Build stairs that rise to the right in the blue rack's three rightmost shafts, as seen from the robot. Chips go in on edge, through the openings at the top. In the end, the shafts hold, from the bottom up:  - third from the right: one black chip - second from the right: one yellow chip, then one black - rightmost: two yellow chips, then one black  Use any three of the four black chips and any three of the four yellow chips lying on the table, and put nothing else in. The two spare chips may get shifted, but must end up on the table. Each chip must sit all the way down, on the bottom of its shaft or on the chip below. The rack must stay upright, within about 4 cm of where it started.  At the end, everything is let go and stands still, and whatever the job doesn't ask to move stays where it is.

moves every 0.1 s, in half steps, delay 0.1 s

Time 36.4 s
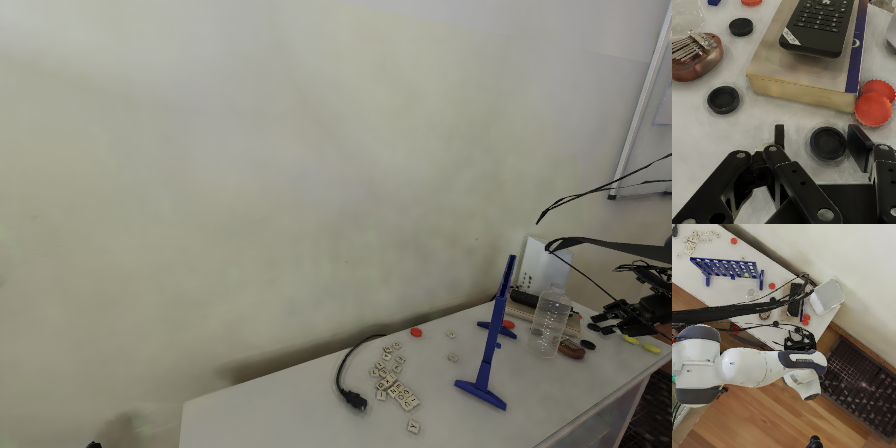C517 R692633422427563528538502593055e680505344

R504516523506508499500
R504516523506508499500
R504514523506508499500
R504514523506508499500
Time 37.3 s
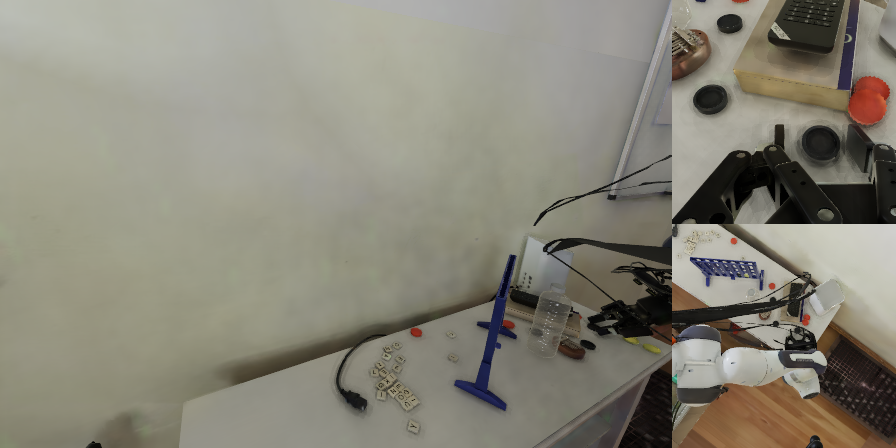C517 R692635425428562532541501591055e680507344

hold
hold
hold
hold
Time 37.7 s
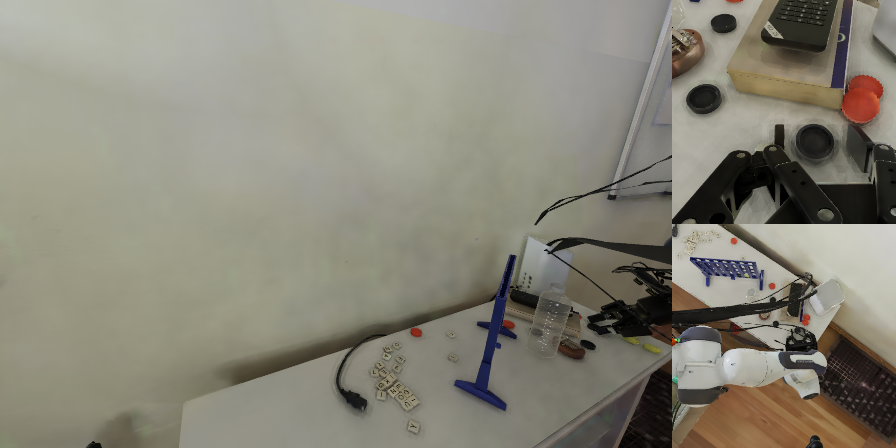C517 R693635425429562533541500591055e680508344

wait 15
R498502496500500500460
R498502496500500500460
R498502496500500500460
R498504495498500501460
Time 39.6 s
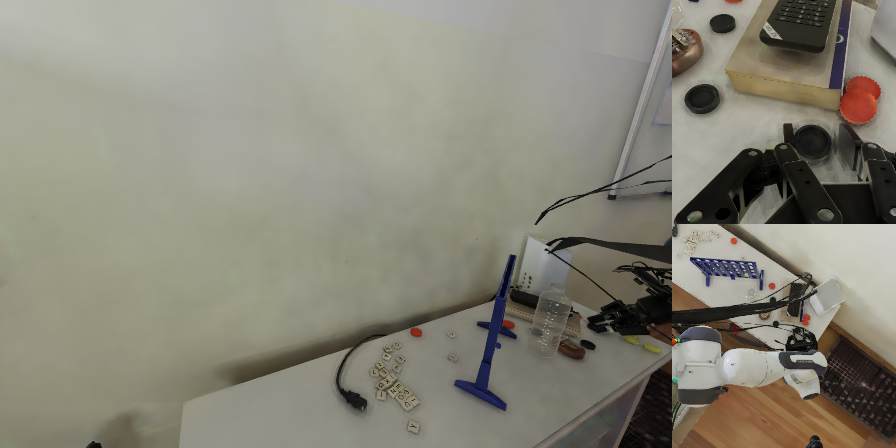C517 R693634426429562533541499591031e680508344

R498506495498500501469
R498506495498500501470
R497484493498500501470
R495464494498500501470
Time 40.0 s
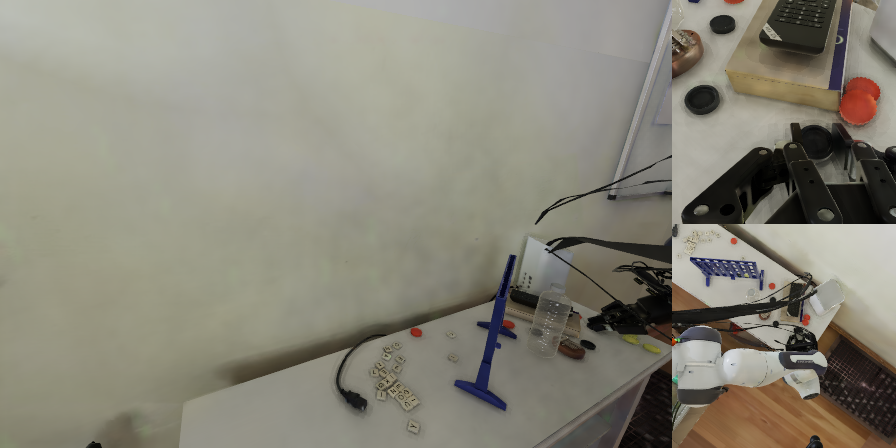C517 R693634425429562533541499591030e680505344

R479416488511486491490
R466368483522472481490
R442330474538452467490
R424310462546438457490
R410318446555428451490
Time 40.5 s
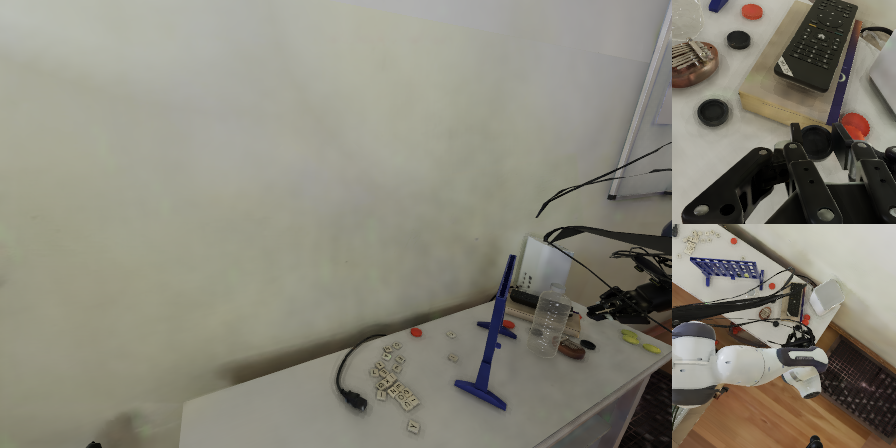C517 R688619426430565530522479595030e675491343

R404334434558420450490
R405358425561416451490
R411376424564412452490
R416390426565410453490
